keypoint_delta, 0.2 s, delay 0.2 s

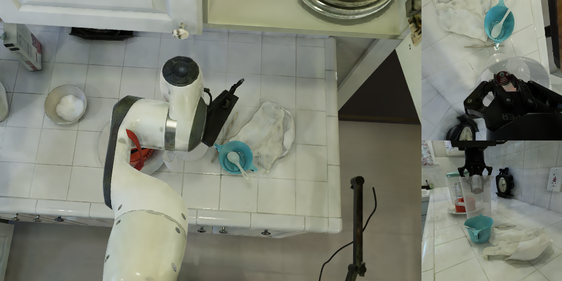R -60 1014 325, -1 100 0, -47 0 -88, 43. Camera 1378, 0 96 27, 100 0 0

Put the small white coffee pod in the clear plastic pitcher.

R496503497485499463521500534
